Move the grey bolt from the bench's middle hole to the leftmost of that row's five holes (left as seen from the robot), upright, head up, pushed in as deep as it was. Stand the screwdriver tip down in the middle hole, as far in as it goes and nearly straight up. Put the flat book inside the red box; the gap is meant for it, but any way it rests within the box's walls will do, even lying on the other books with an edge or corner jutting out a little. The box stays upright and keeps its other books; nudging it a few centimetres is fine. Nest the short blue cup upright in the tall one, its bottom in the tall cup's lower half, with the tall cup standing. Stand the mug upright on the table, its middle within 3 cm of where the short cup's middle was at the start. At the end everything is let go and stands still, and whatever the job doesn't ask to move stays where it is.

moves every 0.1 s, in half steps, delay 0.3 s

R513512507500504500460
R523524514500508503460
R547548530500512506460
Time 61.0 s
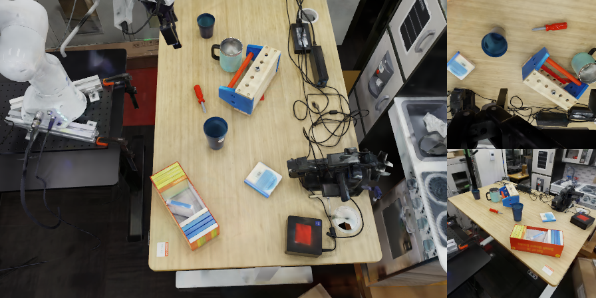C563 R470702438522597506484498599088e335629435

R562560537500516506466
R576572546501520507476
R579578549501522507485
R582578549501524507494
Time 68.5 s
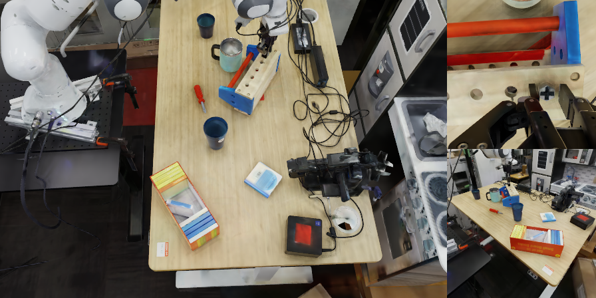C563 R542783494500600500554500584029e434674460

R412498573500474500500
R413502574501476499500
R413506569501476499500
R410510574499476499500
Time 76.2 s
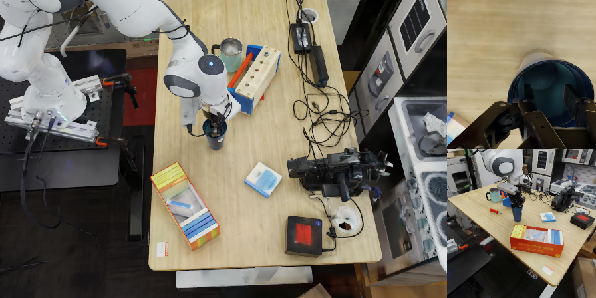C563 R494792414500600500493500600040e414643433

hold
hold
hold
hold
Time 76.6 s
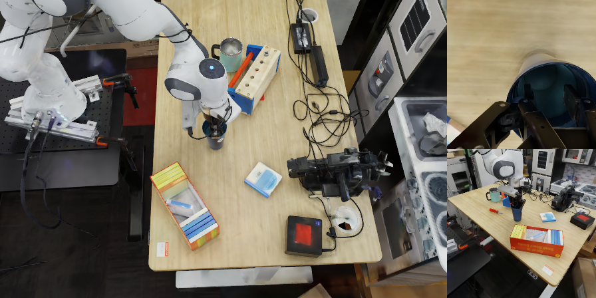C563 R494794414500600500493500600040e416645432

hold
hold
R500476500
R500500500
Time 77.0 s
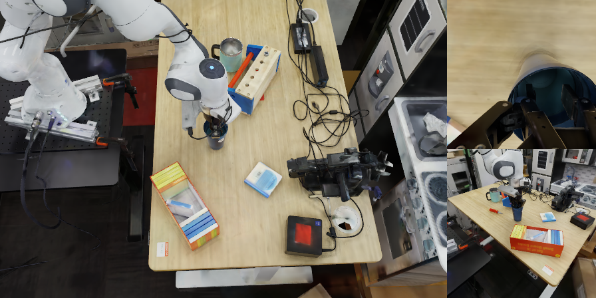C563 R494794414500600500493500600036e416645432

R500500500
R499512499
R504498499
R500494500
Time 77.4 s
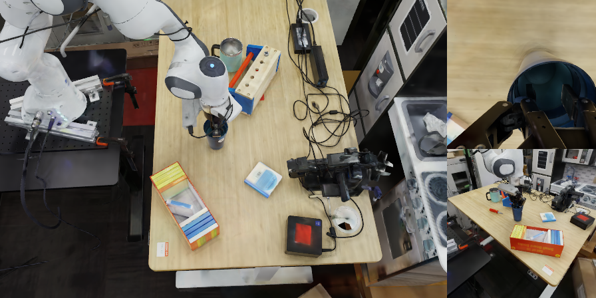C563 R495793414500600500493500600036e415644432

R494472500
R493448501
R493418507500504500500
R493410513499506501500
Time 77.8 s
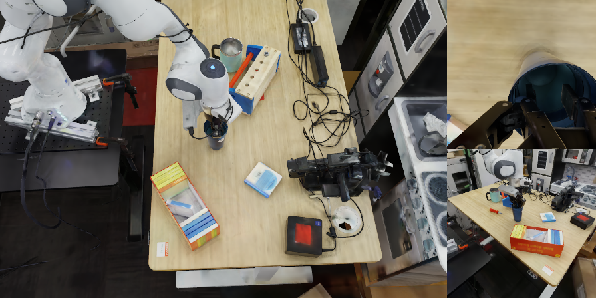C563 R495793414500600500493500600036e415644432

R498428555499512501500
R504446592499518501500
R509476620500520500500
R511490616499518501500
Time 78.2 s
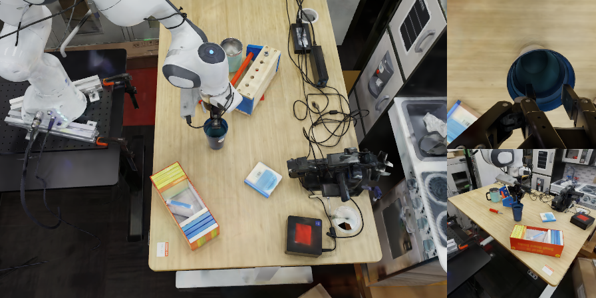C563 R495778417501600500497500600036e407638434

R511500610499516501500
R515502615499516501500
R515506617500516500500
R515508615499516501500
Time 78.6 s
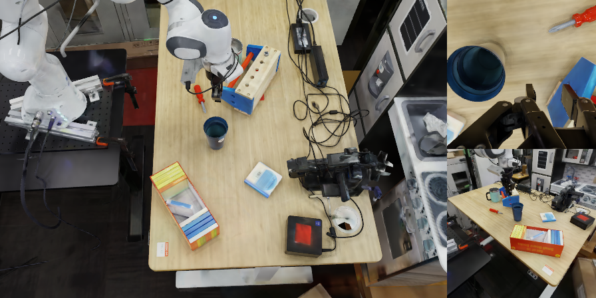C563 R497772441500600500511500599036e404635441

R514508613499516501500
R514506616499516501500
R515504609500514500500
R515504603499514501500
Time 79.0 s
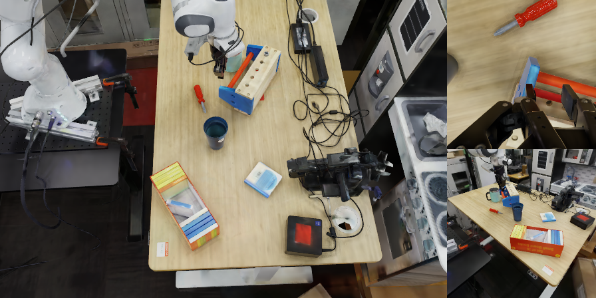C563 R500774466500600500523499597036e407638449

R512506581497512500500
R510504561497508500500
R505502531
R504498516500502500500
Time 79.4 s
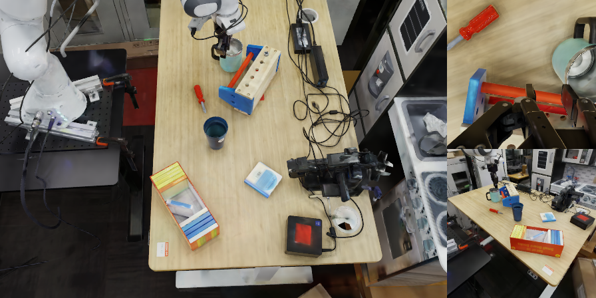C563 R503775487500600501532499595036e410642456

R501500504
hold
hold
hold
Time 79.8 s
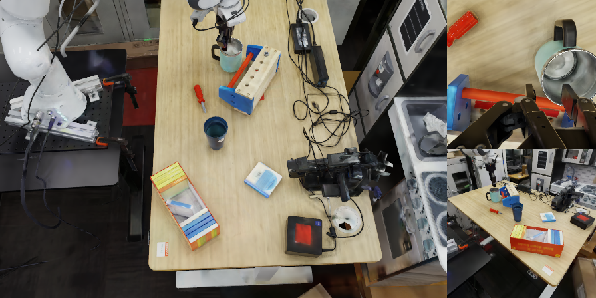C563 R504775496500600500536500593036e412645460

hold
R500524500499508501500
R500550503499514501500
R503568503500512500500
R504562501500510500500
R503542497
R503532500
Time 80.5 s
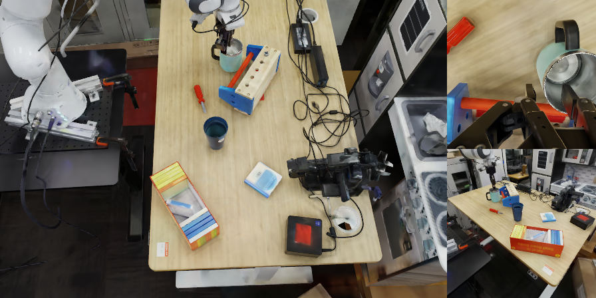C563 R504780496499600500541501591036e414647461

R501518501500498500463
R500508500500500500463
R503498500500500500466
R500498500500500500476
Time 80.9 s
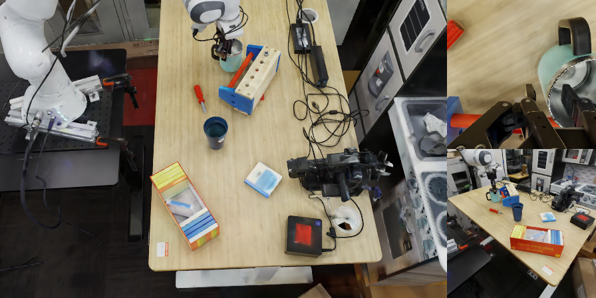C563 R504791496499600500545501589035e418652464

R499498499500500500486
R499498499500500500494
R497500497500500500495
R499500499500500500495
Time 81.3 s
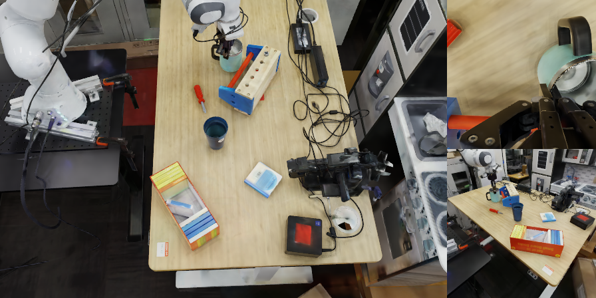C563 R504792497500600500545500589005e419653464

hold
R497478503
R497454506
R480438537
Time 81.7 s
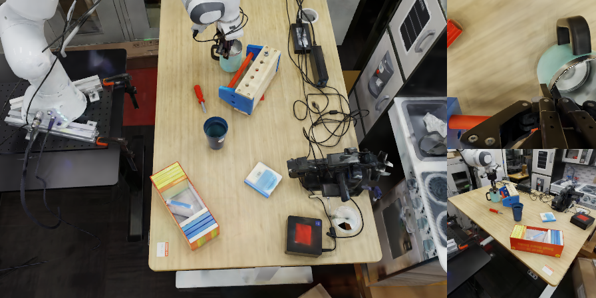C563 R504792496500600500545500589005e418652464

R463442565
R446468596
R444480600
R446486602
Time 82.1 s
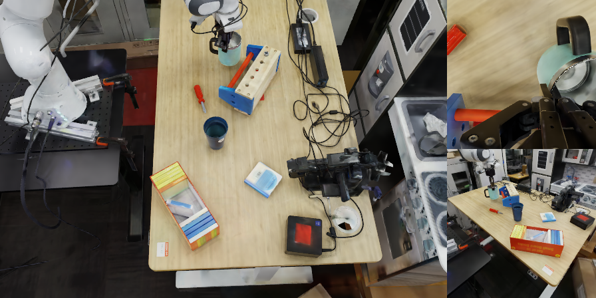C563 R501783501499600500545500589005e414648464

R446486602
R450504594
R456524586
R478552552
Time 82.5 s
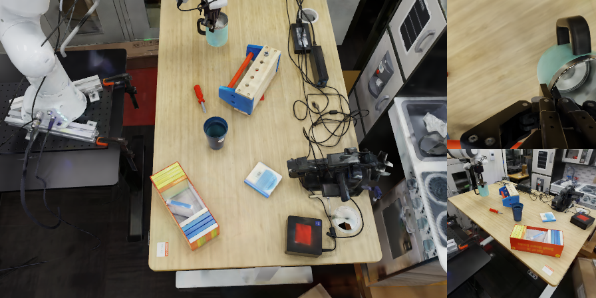C563 R489780522499600500545500589005e408646470

R494562528
R507542504
R508520503
R506500506501500499529
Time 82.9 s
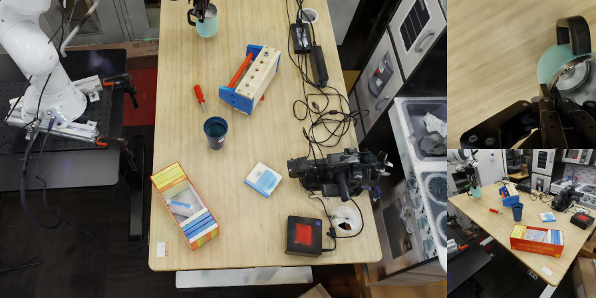C563 R480785537499600500545501589005e407649477

R504500504500500500529
R504500504500500500527
R504500504500500500518
R503500503500500500509
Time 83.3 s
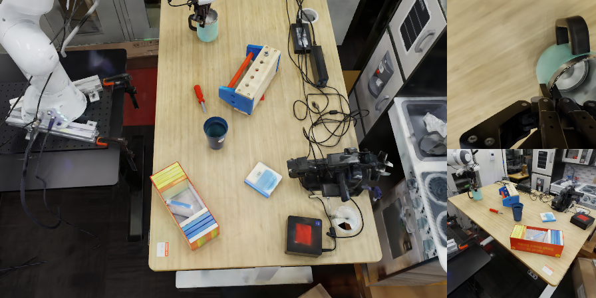C563 R480791537499600500545501589011e409652479

hold
hold
hold
hold
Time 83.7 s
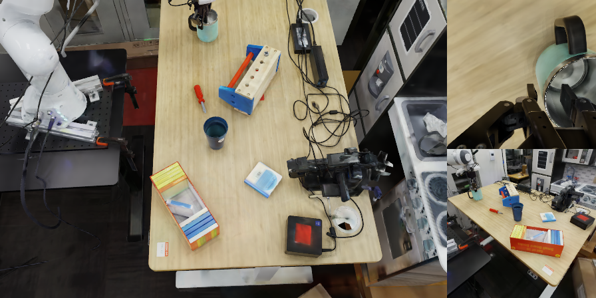C563 R480791537499600500545501589033e410653479

hold
hold
R500472500500498500512
R500446500500498500512
R497434489490472510510
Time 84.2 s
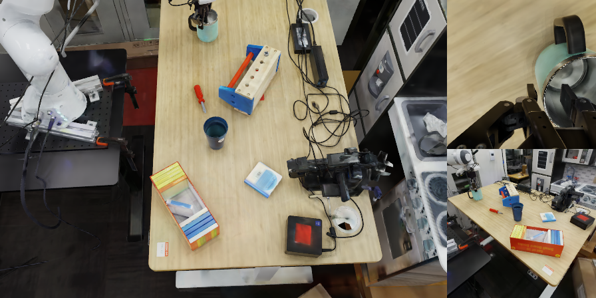C563 R480791537499600500545501589033e409652478

R492446477483448520500
R497474463480442525500
R499488456480442525500
R495502443480440525500
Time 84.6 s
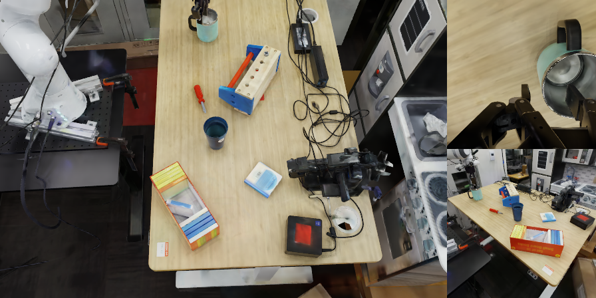C563 R480781536495600495531507595046e408649476

R495506443481440524500
R495512435481440524500
R495518432481440524500
R492524429480440523500
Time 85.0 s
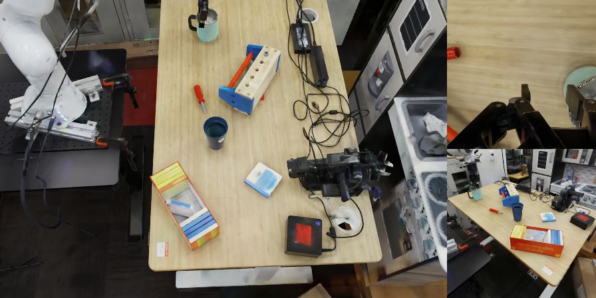C563 R479779525484595475485523596046e411652476

R493526428480438523500
R492528424479438524500
R492528424480440525500
R493528425481440524500
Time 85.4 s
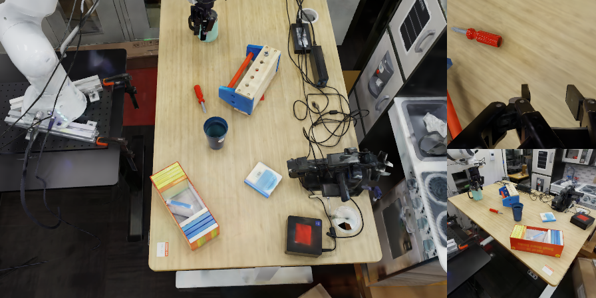C563 R478783510484587454440529575046e414655477

R495528424483440523500
R493528422481438521500
R492528421480438523500
R492526429481442521500
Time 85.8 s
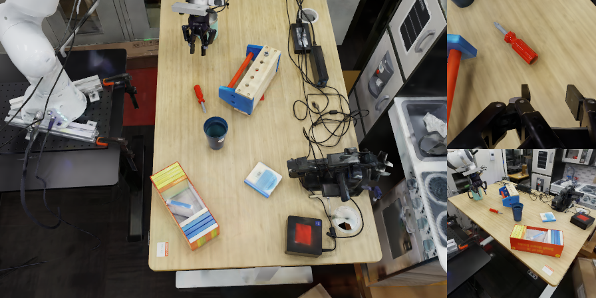C563 R477789494494577436409523536046e414656477

R495524432484446521500
R496516450490460516500
R496510465493474510500
R499502482494484506500
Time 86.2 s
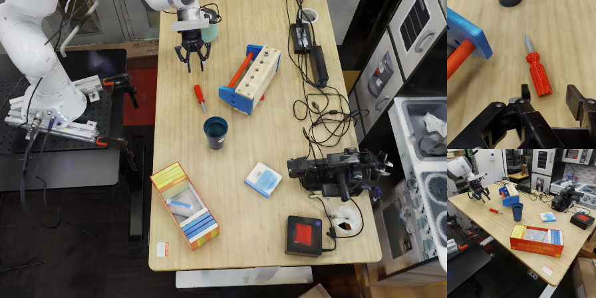C563 R476795479513567427401508490046e414655477

R497504486496490504500
R497502494
hold
hold
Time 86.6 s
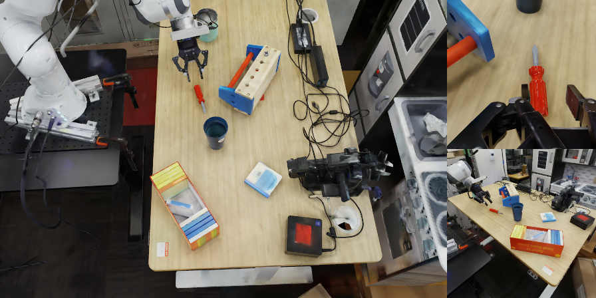C563 R475797473521564426404501473046e414654476

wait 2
R504520484501500501494
R511542472501500501494
R514556469500500500494
R513552479
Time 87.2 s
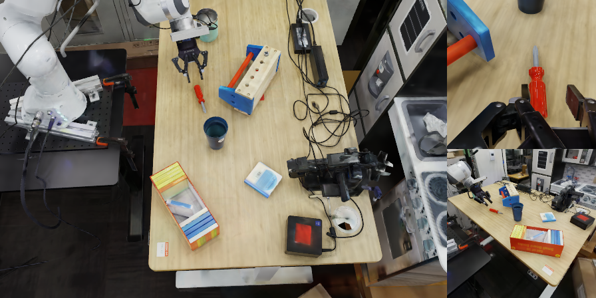C563 R475798472522564426404500471046e413654476

R509536492
R507530493
R504518496501500499460
R501510499500500500460
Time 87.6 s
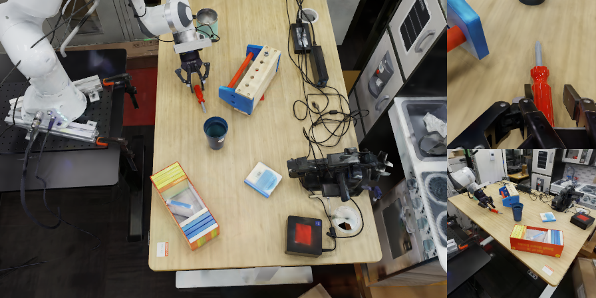C563 R477808466521564426404499472039e418660477

R501502501500500500463
R500500500500500500473
R500500500500500500475
R500500500500500500475
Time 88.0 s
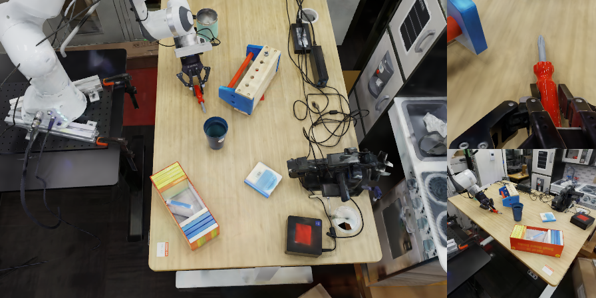C563 R478811466522564427404500471026e420663478

R500474500507506496475
R500446500516510493490
R503410500535522487490
R501398499550534482490
R509398497555538479490
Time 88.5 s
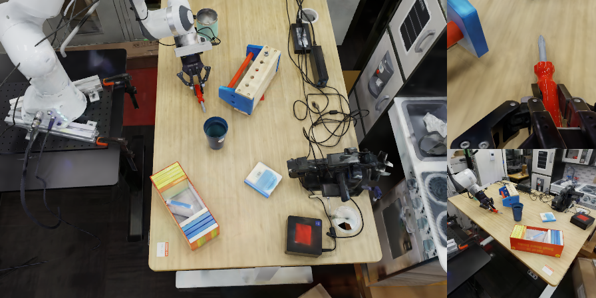C563 R478808466521566428403503474024e418660476

R510406499554536478490
R518414507554536478490
R528416506554536478490
R545422503554536478490
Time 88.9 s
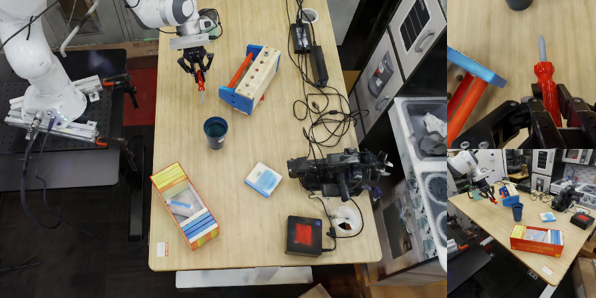C563 R481787466518585450402522503024e406641460

R554432506555534479490
R573442509554534480490
R586448510552534479490
R589458513551532480490
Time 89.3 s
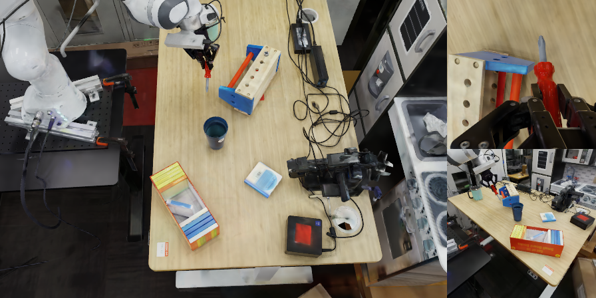C563 R488771467523594477411530535024e395631448

R554480509533520487490
R551480509531518489490
R542480509524516490490
R549486505530518487490
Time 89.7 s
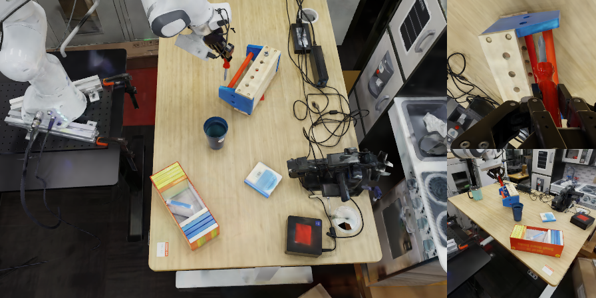C563 R506759468537593507430523568024e395631444

R533496504524516490490
R540498506527516487490
R533494504523514489490
R530504504524514487490
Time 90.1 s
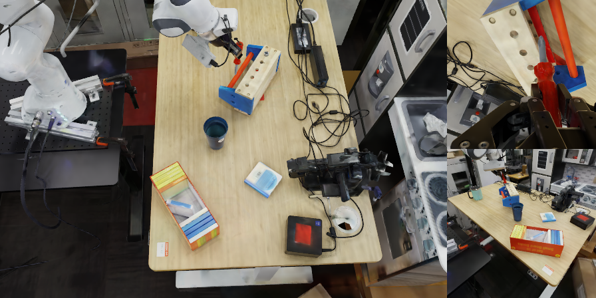C563 R513756469544588517440514579024e398632441

R517520503524516490490
R510514504514510492490
R503504503
R497492506
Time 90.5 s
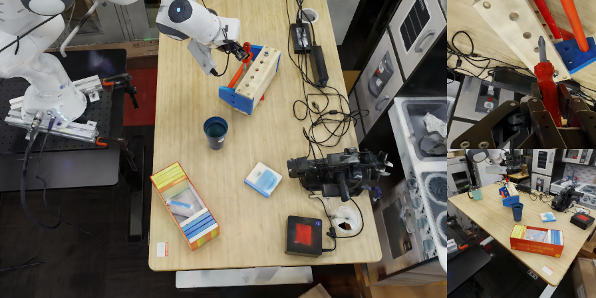C563 R520756469553580526451504587024e406637429

R497494503
R497504497
hold
hold
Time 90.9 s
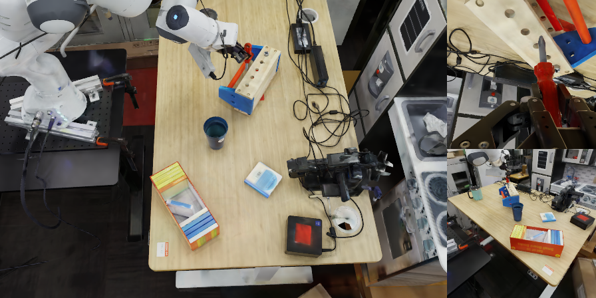C563 R521757470558576529454501589024e410642421

hold
hold
hold
hold
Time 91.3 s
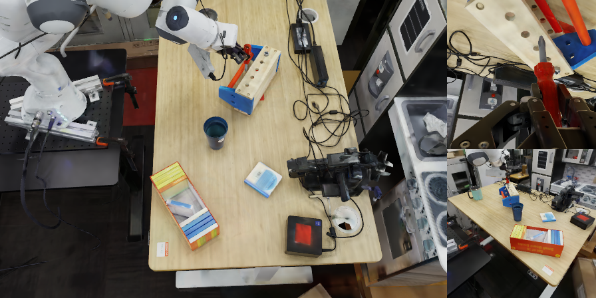C563 R521758470557577529454500589024e410642422

R524500513
R547500524
R558506533
R552510527
R531520511
R517524506
R504530499
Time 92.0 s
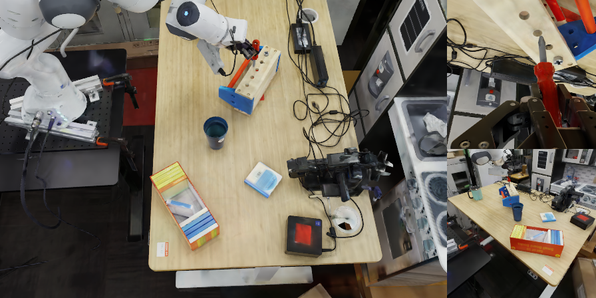C563 R529758475557576529454500589024e414644427

R503528497
R501532499
R500536500
R503542500
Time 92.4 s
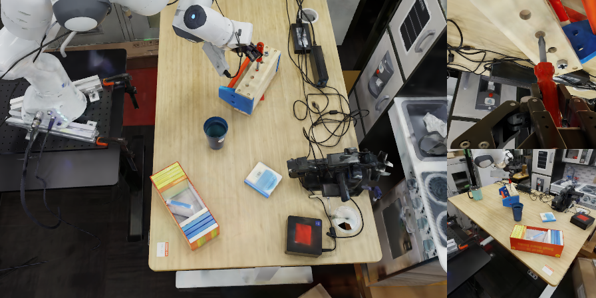C563 R532763476557577529455500589024e419649428

R503542500
R503532500
R501520499
R501506499500500500521
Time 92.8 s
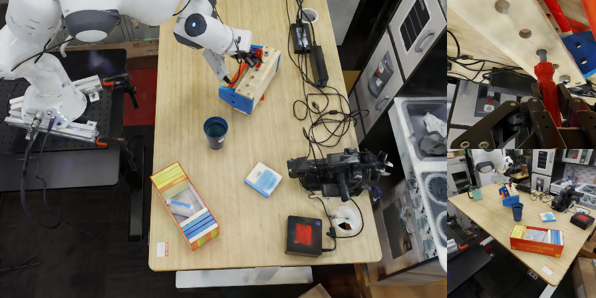C563 R532772476557577529455500589024e424654426

R500502500500500500521
R500500500500500500521
R500500500500500500514
R500500500500500500506
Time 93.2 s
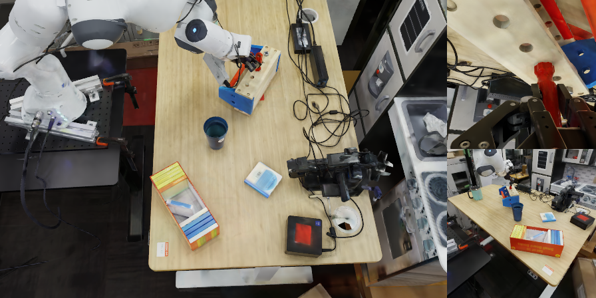C563 R533776476557577529455500589028e426658425

hold
hold
R487476493
R475454486
